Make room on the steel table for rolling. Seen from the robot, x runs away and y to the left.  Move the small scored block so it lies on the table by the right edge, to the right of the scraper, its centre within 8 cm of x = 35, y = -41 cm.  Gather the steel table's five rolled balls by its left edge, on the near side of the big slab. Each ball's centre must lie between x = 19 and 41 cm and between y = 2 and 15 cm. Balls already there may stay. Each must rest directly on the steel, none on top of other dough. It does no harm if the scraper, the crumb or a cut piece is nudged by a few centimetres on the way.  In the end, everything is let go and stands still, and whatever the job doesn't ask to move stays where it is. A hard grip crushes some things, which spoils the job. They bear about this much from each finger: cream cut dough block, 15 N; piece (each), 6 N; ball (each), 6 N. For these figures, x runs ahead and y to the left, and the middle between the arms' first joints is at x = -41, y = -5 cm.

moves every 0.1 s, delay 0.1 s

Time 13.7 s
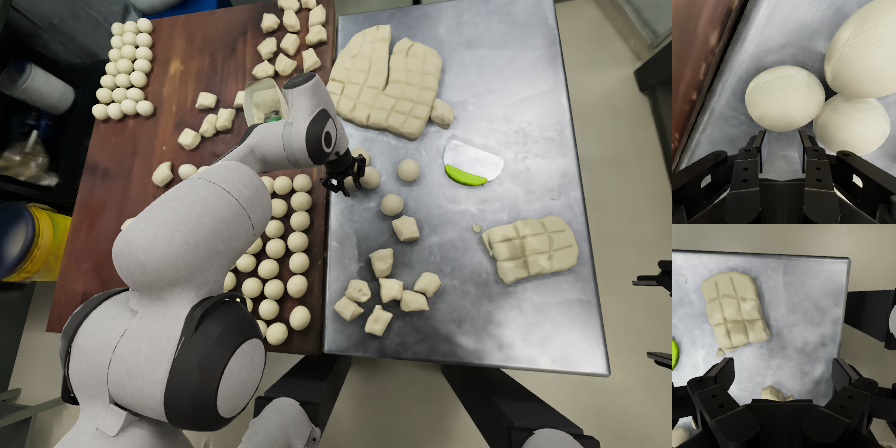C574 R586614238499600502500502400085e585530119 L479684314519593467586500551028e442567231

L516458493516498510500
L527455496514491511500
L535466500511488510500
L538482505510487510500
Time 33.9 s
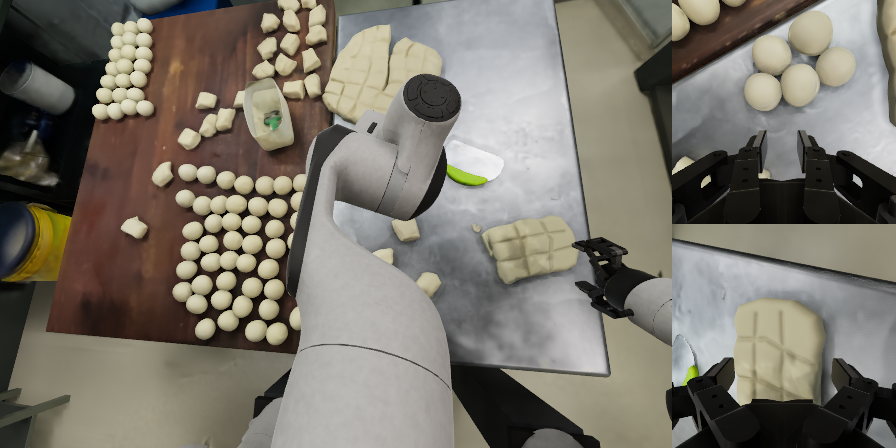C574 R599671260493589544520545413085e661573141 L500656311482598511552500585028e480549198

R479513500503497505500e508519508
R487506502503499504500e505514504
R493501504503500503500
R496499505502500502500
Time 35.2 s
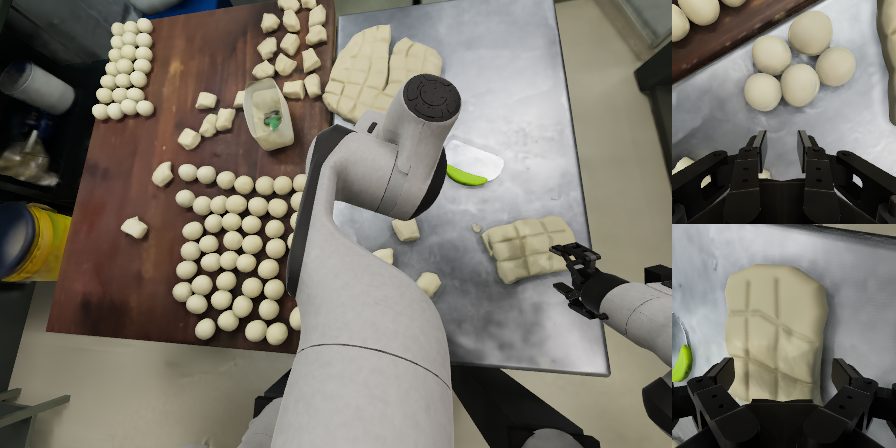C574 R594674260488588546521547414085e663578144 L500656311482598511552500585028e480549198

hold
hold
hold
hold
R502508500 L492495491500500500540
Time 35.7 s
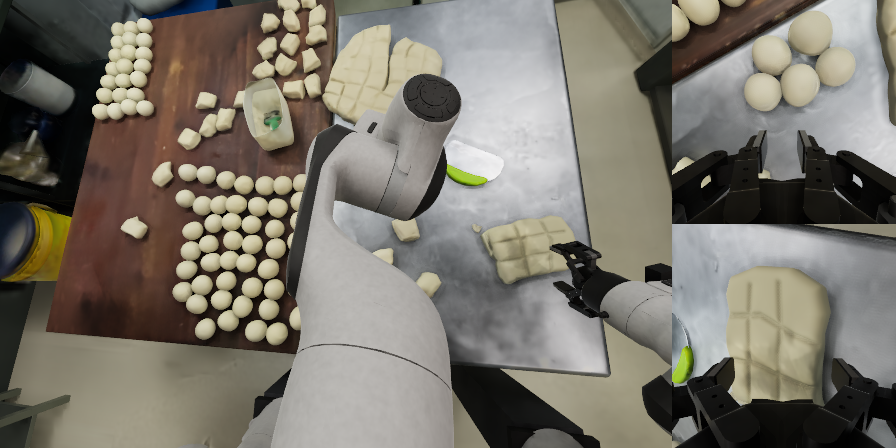C574 R594674260488588546521548414085e663579144 L500656311482598511552500585028e480549198

R503516502 L484490482500500500540
R503520502 L476484472500500500540
R501519503 L472479463500500499540
R499516505 L472477457499499499529
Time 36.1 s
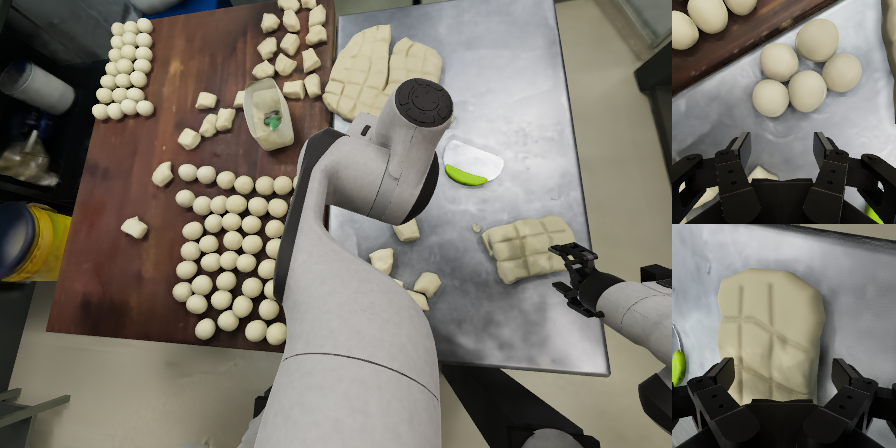C574 R595678260489588546521547414085e664580145 L495654309481597511553501585062e478546196

R498512505 L472477454499499498516
R498510504 L472479453
R499509503 L472480455500498498500
R500508502 L473481455500497498500
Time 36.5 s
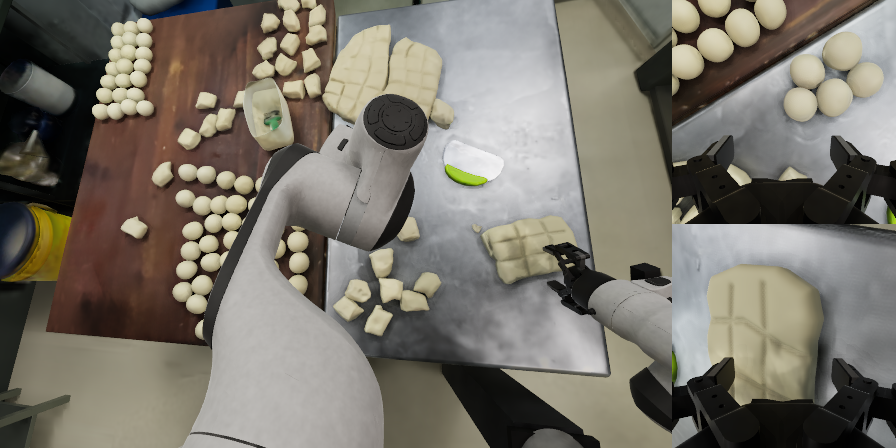C574 R595682261488588546522547414085e665583148 L486647299480597511555502584085e469536188

R501507501 L473482455500496497500
R501506501 L475482455500496497500
R501505500 L475482455500496496500
R501505501 L475482455500496495500
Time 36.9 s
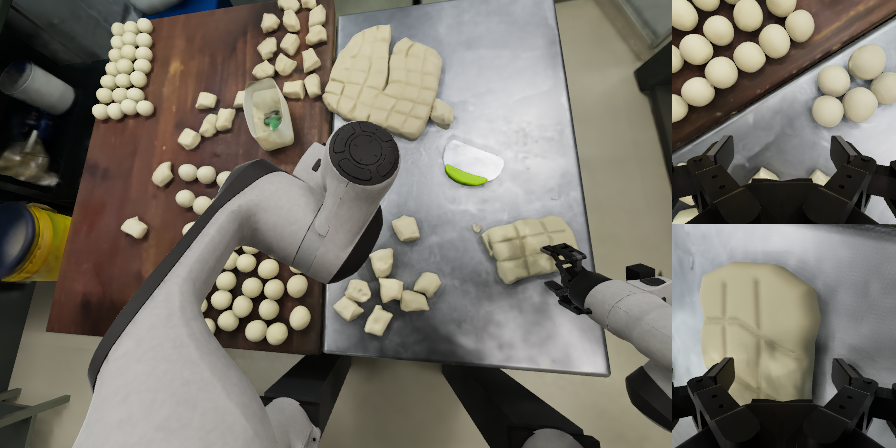C574 R595685261488588546522547414085e666585148 L475641287478597512555502584085e451527180

R501505501 L476482454499496495500
R501506501 L475482453498496494500
R501507501 L474481453497496495500
R501507501 L472481455498496495500
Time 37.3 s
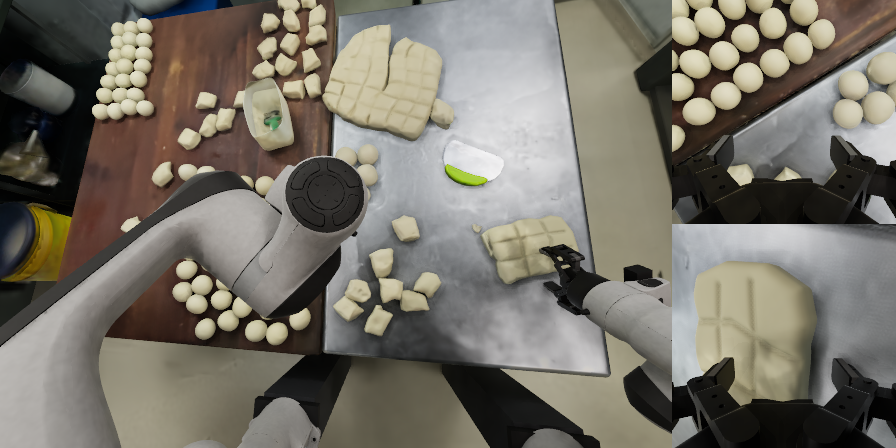C574 R595686260488588546522547415085e666586148 L468635276480597513555501583085e427524174

R500505504 L472482458498496496500
R500505506 L474484463499496497500e449509466
R499504507 L477488467499495498500e463508468
R499503508 L480492473499495500500
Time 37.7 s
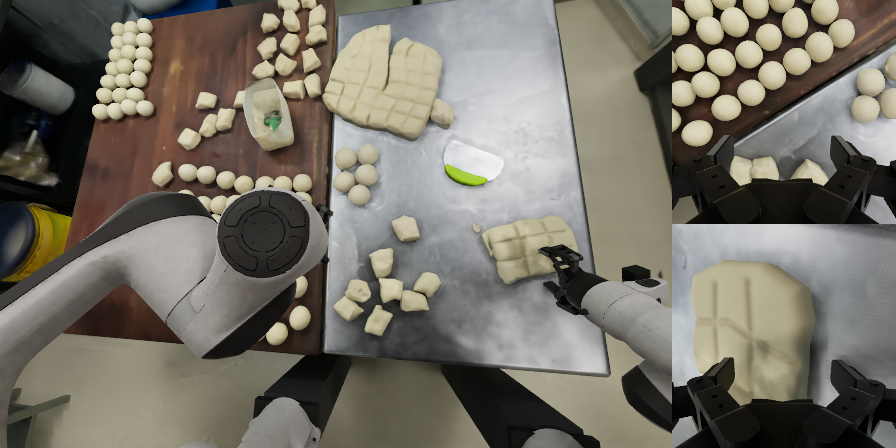C574 R595687261488588546521547415085e666587149 L462630268483598512555499583085e410526168

R499502508 L482495477499496501500
R500502509 L485497481499496501500
R500502508 L487498483499496501500
R500501508 L488498485499496501500e493503486
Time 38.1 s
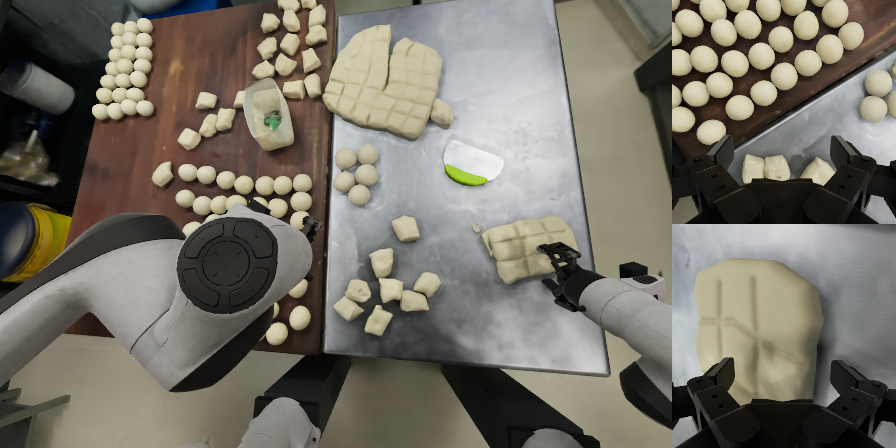C574 R594687262488588546522548415085e666587150 L458628263484598512556499583085e404528161

R501501508 L489499486499495501500e495502486
R500501509 L490500489499495501500
R500500511 L492502490498496501500
R500500510 L494503492498496501500
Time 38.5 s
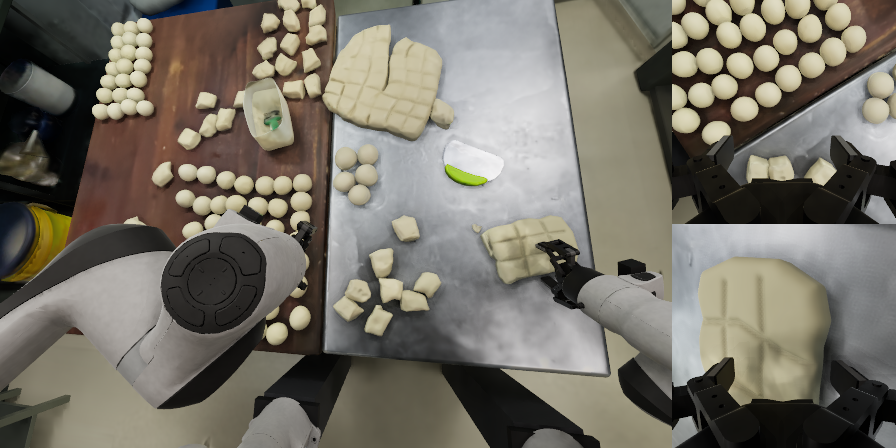C574 R594687264488588546522548415085e666588152 L456626261483598513555498583085e403528158

R501500508 L495503493497496501500
R501500506 L495502493498496501500
R502500504 L495502493498496501500
R502500503 L496502495498496500500
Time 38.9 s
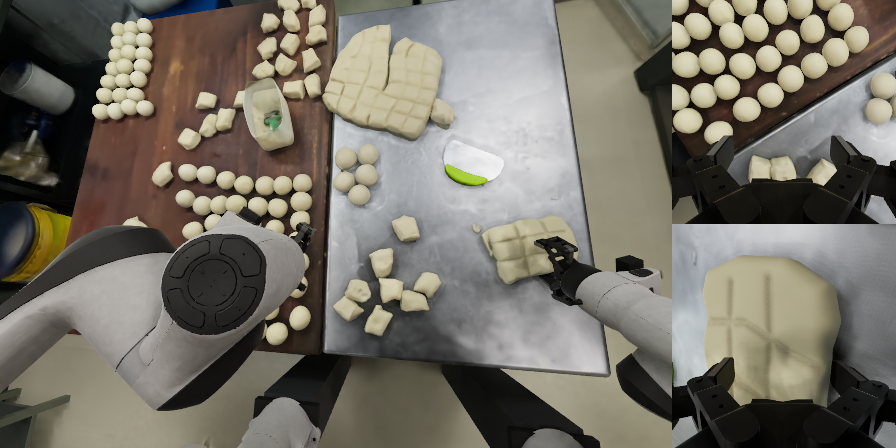C574 R593687265488587547522548415085e667588153 L455627260482598512555500584085e403528157

R502500502 L498501496499497500500
R502500502 L499501497
L501501498
hold
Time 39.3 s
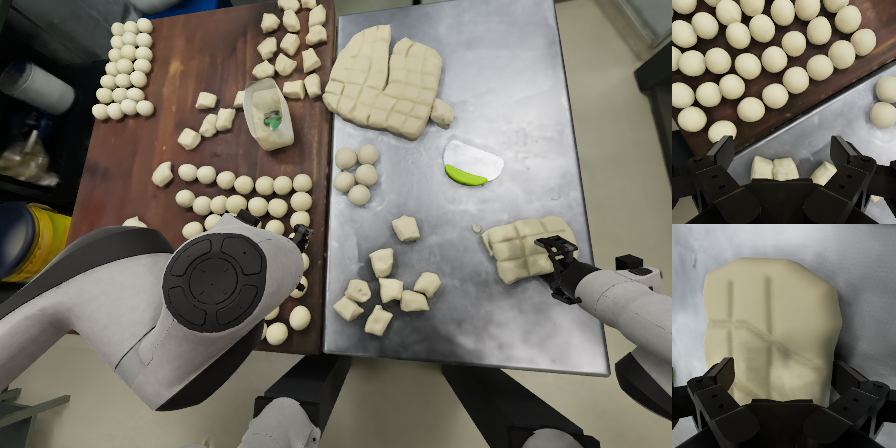C574 R593687266488588546521548415085e667589154 L455627259481598511552500585085e403528157

hold
hold
hold
hold
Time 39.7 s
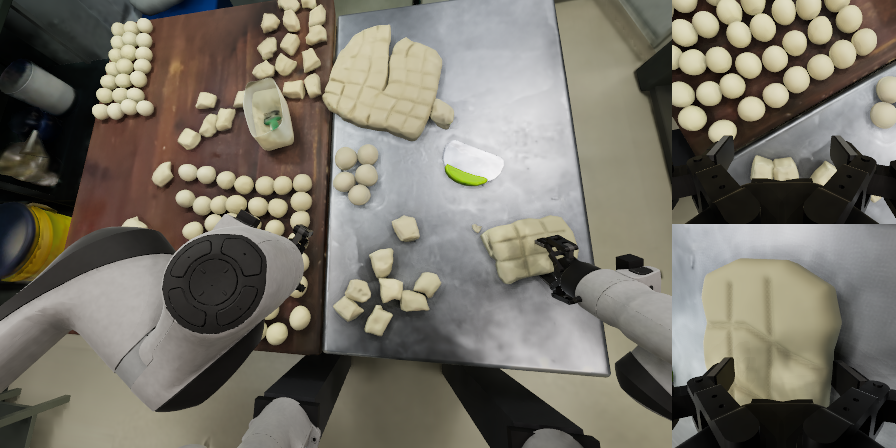C574 R594687266488588546520547414085e667589154 L455627259481598511552500585085e402528157

R500499505
R499499510
R498499510
R498497511
R498492511
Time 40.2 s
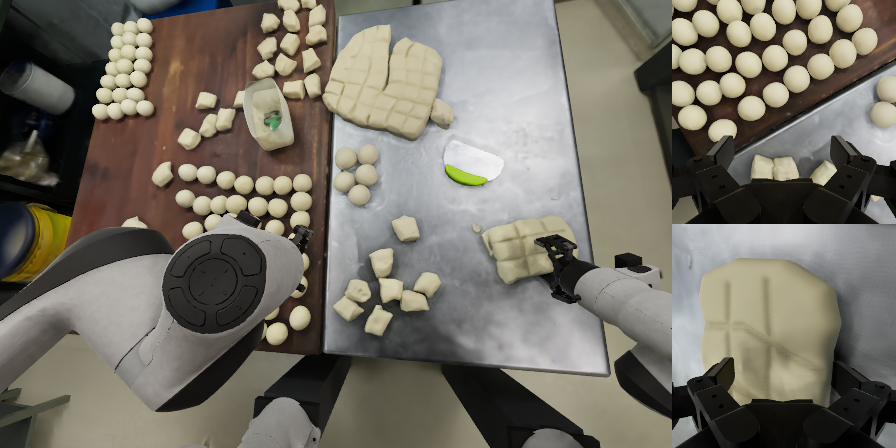C574 R594688266489589545520546414085e667589155 L455627259482598511552500585085e402528157

R498488510
R498484510
R498481510
R497481511503499500500
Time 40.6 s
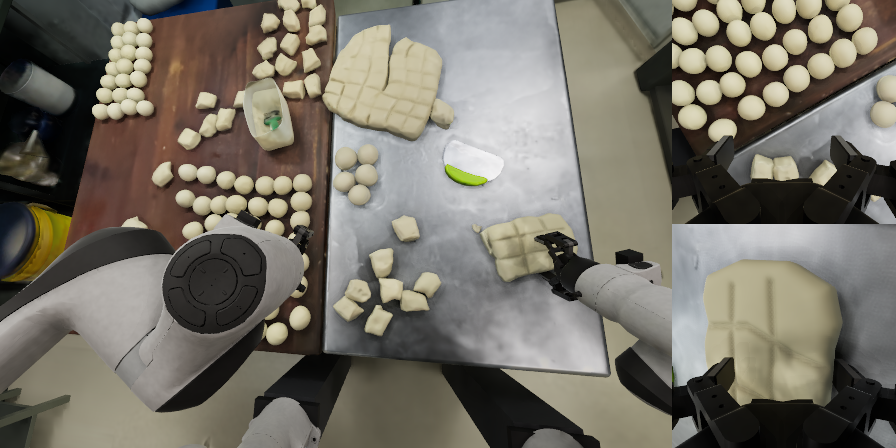C574 R593686268489589544520546413085e667589155 L455627259482598511552500585085e402528157

R497481511
R496481512
R495482513
R497484516503494500500
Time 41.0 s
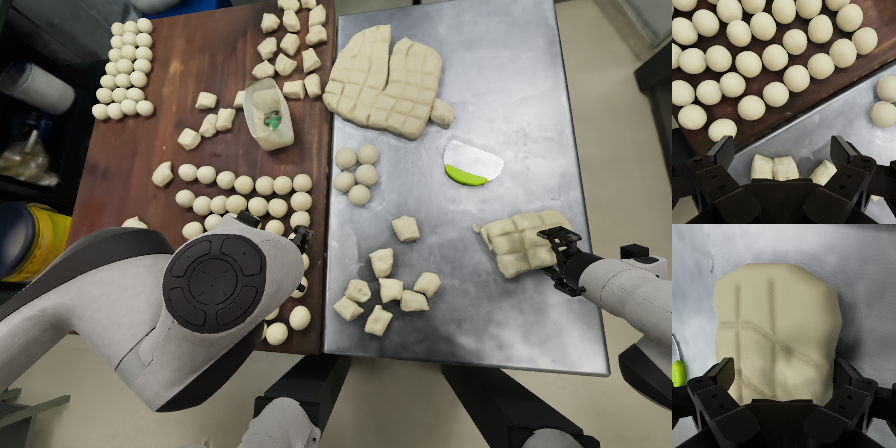C574 R593683270489589545520546414085e666588156 L455627259482598511552500585085e402528157

R500485519503489500500
R503486524504483501500
R504485527505481502500
R503487524505485502500
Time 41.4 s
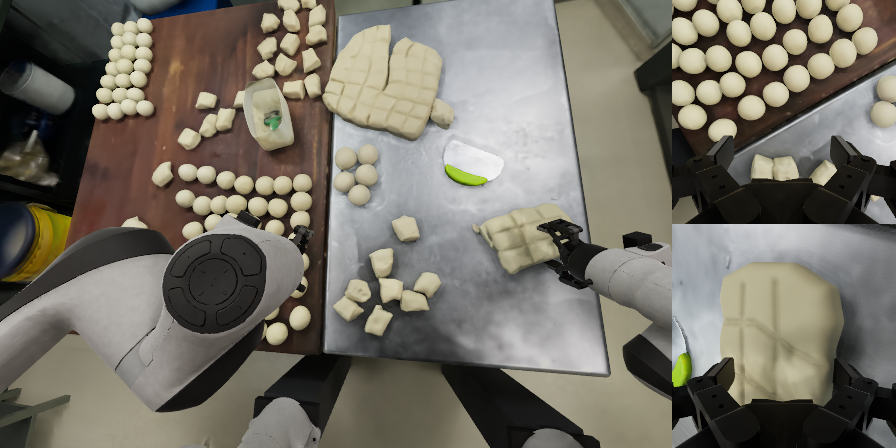C574 R594681274484589543529546416085e666588158 L455627259482598511552500585085e402528157

R500489521505487502500
R496492518505488502500
R494492515505488502500
R494493514504489503500
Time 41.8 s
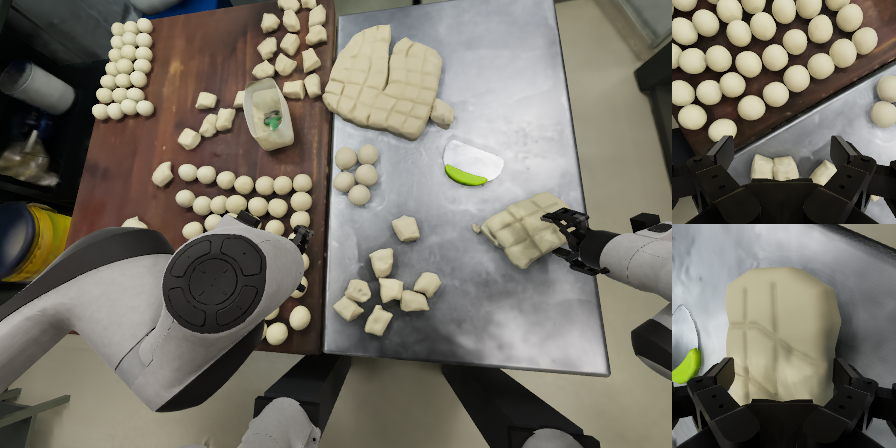C574 R596680280479588542540547421085e666588160 L455627259482598511552500585085e402528157

R493493511504492503500
R493492511504492503500
R492492512504492503500
R492492513504491504500
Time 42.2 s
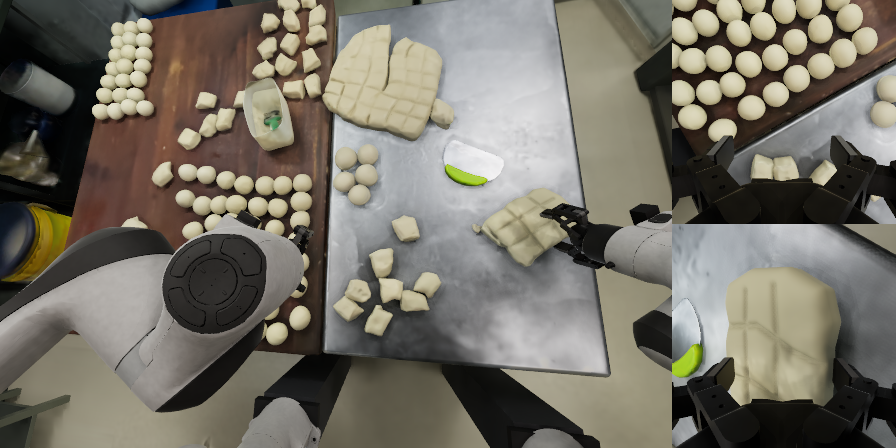C574 R597680282475588541546547425085e666588162 L455627259482598511552500585085e402528157

R492492512505493504500
R491493510505495504500
R490493507504497504500
R489493505504498504500
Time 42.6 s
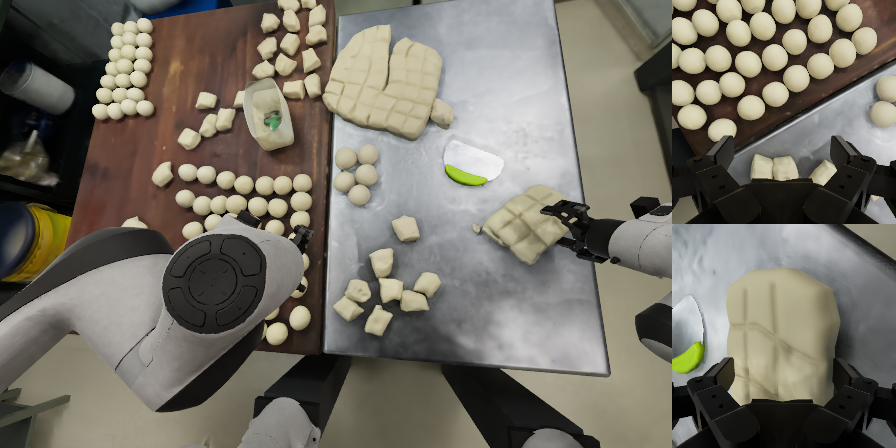C574 R598679284473588540551548428085e666588164 L455627259482598511552500585085e402528157

R488492504504499504500
R489492504504499504500
R490494503503499503500
R492495502503499503500
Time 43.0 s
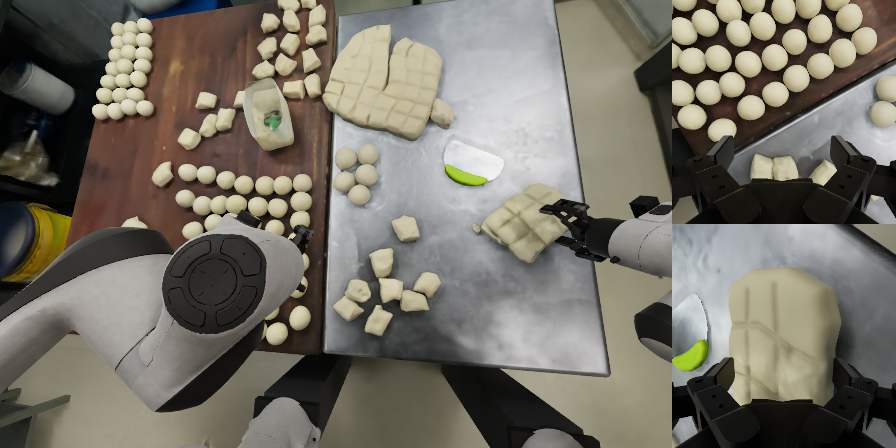C574 R597679285472587540551549429085e666588164 L455627259482598511552500585085e402528157

R492495502502499503500
R492495502502499503500
R493495507503494503500
R494495512503488503500
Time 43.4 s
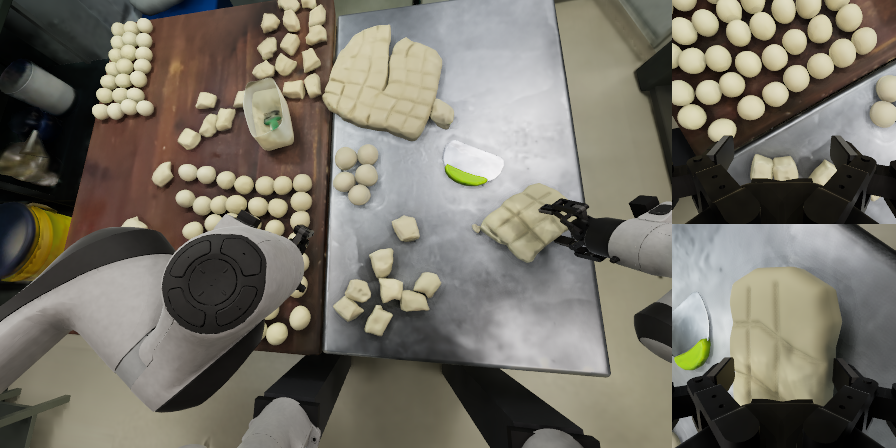C574 R596679285471587541551550430085e666588165 L455627259482598511552500585085e402528157

R495496518503483503500
R496496524503481503500
R495496527504480503500
R493496527503480503500
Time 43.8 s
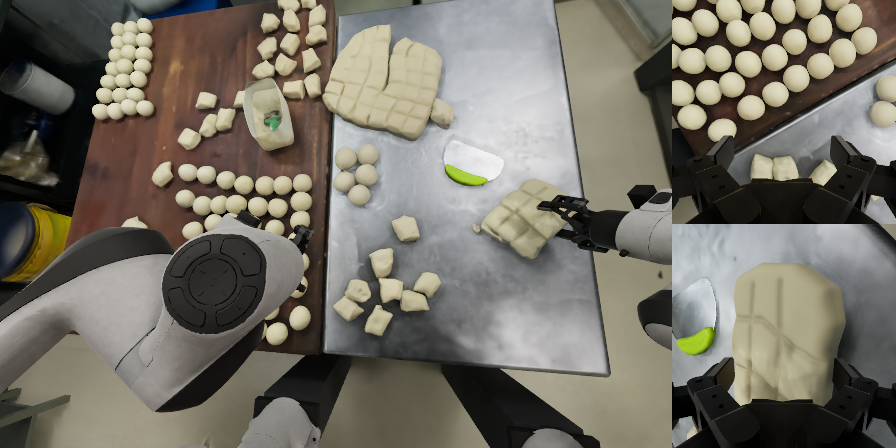C574 R596678290462585536562552442085e666592167 L455627259482598511552500585085e402528157

R488495527502480504500
R485495527502480504500
R483494525502483504500e495517526
R483494522502485504500e494510526
